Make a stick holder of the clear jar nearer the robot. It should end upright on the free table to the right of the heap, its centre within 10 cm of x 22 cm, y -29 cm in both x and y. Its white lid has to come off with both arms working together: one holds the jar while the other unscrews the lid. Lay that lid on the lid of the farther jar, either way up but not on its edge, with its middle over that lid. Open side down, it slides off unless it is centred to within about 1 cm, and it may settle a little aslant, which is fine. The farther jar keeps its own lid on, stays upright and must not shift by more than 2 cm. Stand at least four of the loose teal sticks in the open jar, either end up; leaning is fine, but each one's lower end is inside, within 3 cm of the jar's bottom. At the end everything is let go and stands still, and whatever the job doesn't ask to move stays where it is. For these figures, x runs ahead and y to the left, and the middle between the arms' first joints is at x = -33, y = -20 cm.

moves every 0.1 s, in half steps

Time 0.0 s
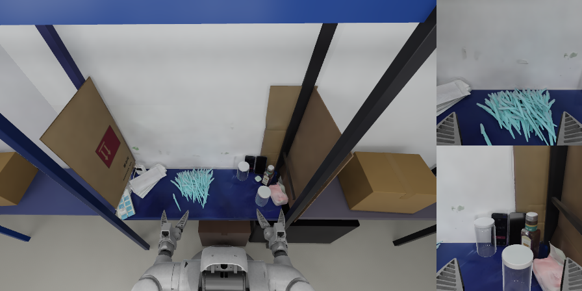C551 R570773356502535594600501498119e550724195 L441776355499537593600501500119e457722194

R501510514496502500500 L513514515498504500500
R503520526494502500500 L526528531496508500500
R504520538494502500500 L538536544496512500500e434568533
R504522544492502500500 L543538550498512500500e422572540
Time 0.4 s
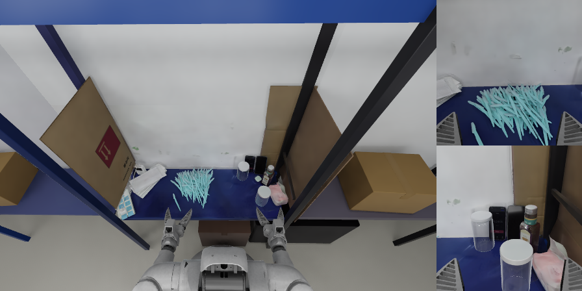C551 R571778361503540592600501496119e551733200 L446782361504540592600501495119e450732199

R504518542494502500500 L540536546498512502500
R504514542494502500500 L538536546498512502500
R504522542492504500500 L537538548496512502500
R502518542494502500500 L536534544496512500500
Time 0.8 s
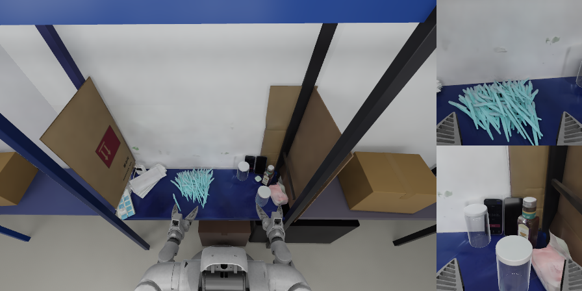C551 R572783368505545589600501494119e552747211 L454790369511542590599501487119e442744208

R502520542494502500500 L536532546498512500500
R506524542492504500500 L539538548496512502500e469552562
R504520540492502500500 L534536544496510502500e473546559
R502520540494502498500 L530532544498510502500
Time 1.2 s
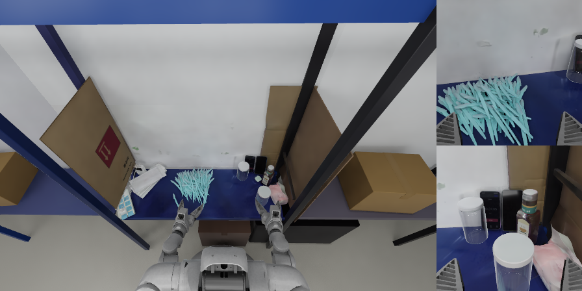C551 R573787375506550587600501493119e553756222 L460797377517545588598501480119e438753218

R504520538494502498500 L530532542498510500500
R504516532494502500500 L528528537498508500500
R505512526 L524522529498506502500
R503506516 L513512517
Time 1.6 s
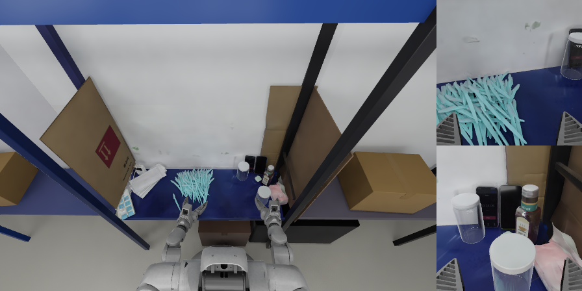C551 R573791381507553585600501492119e553762233 L466803384522546586597501475119e436759227

R503510514496502500500 L502504508
R503512518
R501510520496502500500
R501510514
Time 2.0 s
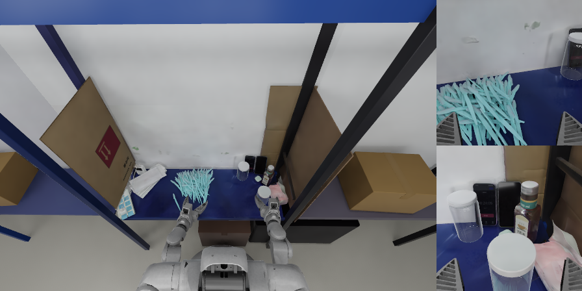C551 R574793384508555583600501490119e553765238 L466803384522546586597501475119e435759228

R501508512498500500500
R503508510e509508520
R503506510496500500500
R505506510
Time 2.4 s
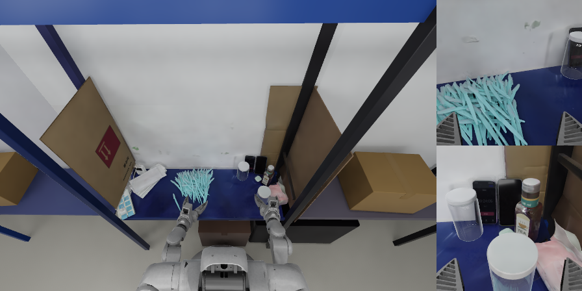C551 R574795386508557582600501490119e553766241 L466803384522546586597502475119e435759228

R503504510
R502506506
R502504504
hold
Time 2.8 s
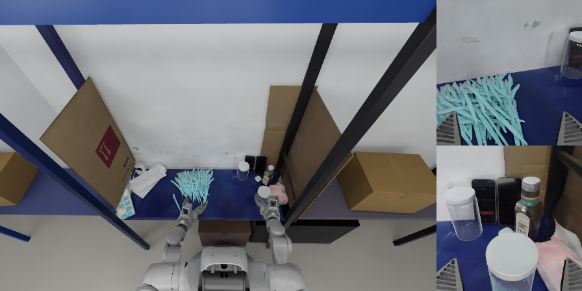C551 R574796387508557582600500490119e553767243 L466803384522546586597502475119e435759228

hold
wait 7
R503512516498502500500
R504526534496502500500
R500534544494500500500
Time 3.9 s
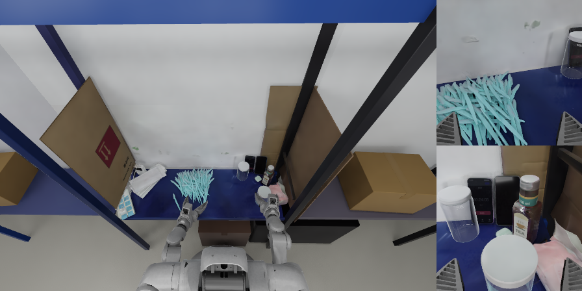C551 R575799392509558581599500489119e553768248 L466803384522546586597502475119e435759228

R500534546
R500530540
R497518528498500500500
R495512520498498500494
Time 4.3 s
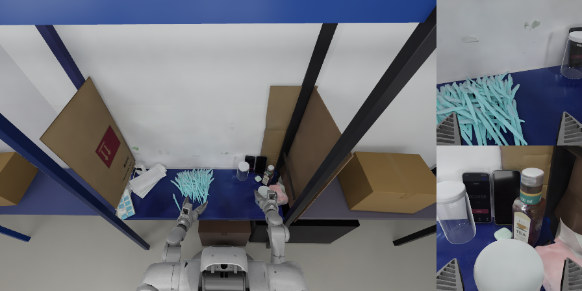C551 R576804399509560580599500489117e554770255 L466803384522546586597502475119e435759228

R495512516498498500494
R496508508500500500488
R496500504500500500488
R496502500500500498488
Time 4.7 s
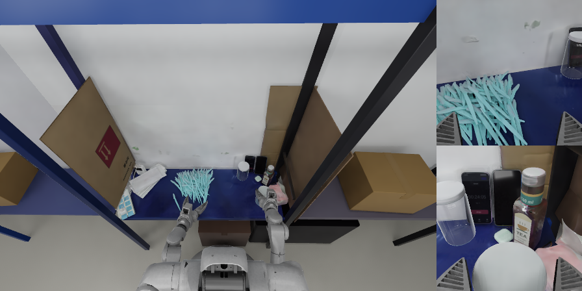C551 R576805400508560580599501489102e554770257 L466803384522546586597502475119e435759228

R496504498500498498488
R496504498500498500488
R496504496498500500488
R498502496498500500488
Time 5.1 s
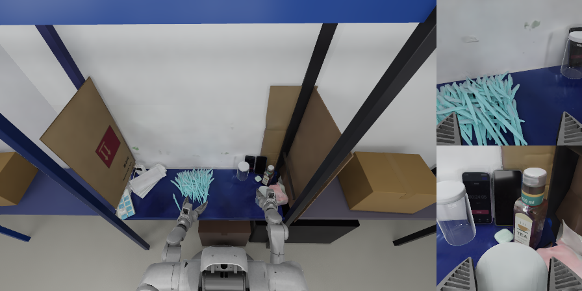C551 R576805400509560580599500489087e554770257 L466803384522546586597502475119e435759228

R498502498500500500488
R498502498500500500494
R498502498500500500494
R498480500500500500494
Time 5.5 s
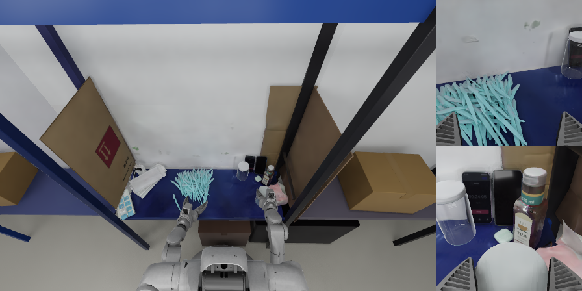C551 R576805400509560579599500489087e554770257 L466803384522546586597502475119e435759228

R498458500500500500504
R500462504
R502480506
R502492504
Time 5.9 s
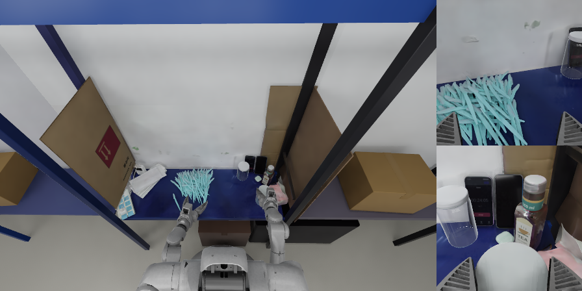C551 R575801400508560579599500490087e554770259 L466803384522546586597502475119e435759228

R502492502
R502494502
R502494502
R502496502
R502496502
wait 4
R474498499500500500490 L514508499502510498500
R450498499500502500490 L526516501504518496500
